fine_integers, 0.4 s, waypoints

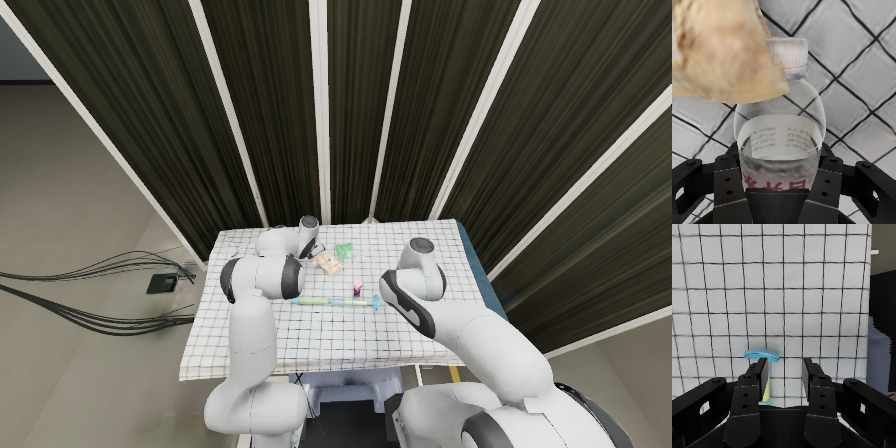R 365 -192 221, 0 1 -100, -100 2 0, 31. L 673 205 26, 16 13 -98, -63 78 0, 49. Camera -53 49 1141, 64 0 -77, 1 -100 0
36515,-19177,22079,-22018,22354,85,3099,67266,20508,2560,-9796,27724,1045,4879

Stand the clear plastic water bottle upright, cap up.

36536,-19180,22064,-22008,22347,91,3107,65679,22835,3383,-9930,27924,972,864
